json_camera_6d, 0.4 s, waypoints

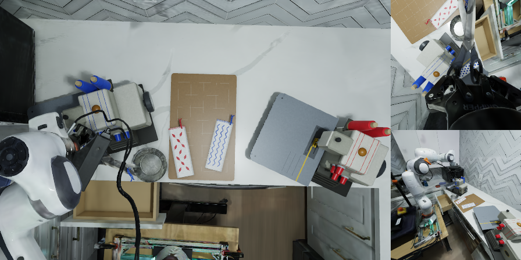R -327 50 851, -1 1 100, -48 88 -1, 51. Camera 1147, 0 -3 -100
{"arm": {"position": [-0.327, 0.050, 0.851], "rotation": [0.880, 0.475, 0.000, -0.475, 0.880, -0.011], "gripper": 0.051}}

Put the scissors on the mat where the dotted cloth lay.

{"arm": {"position": [-0.189, 0.011, 0.871], "rotation": [0.972, 0.233, -0.003, -0.233, 0.972, -0.032], "gripper": 0.012}}
